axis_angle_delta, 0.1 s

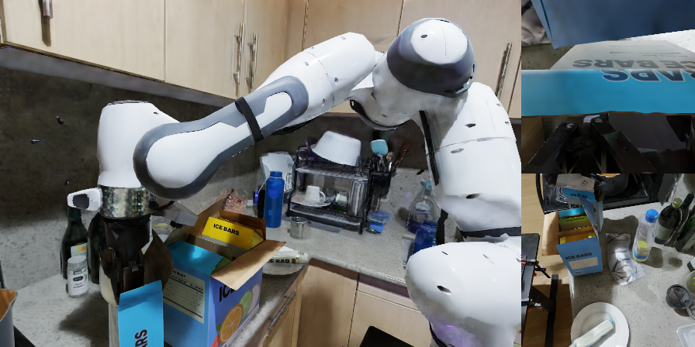R 504 264 160, 1 2 -100, -95 30 0, 59. Camera 90 469 478, 57 -81 -17, -81 -58 7

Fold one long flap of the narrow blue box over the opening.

position: -0.1 -0.8 6.4; rotation: -0.87 0.49 -0.07 1.5; gripper: 5.9
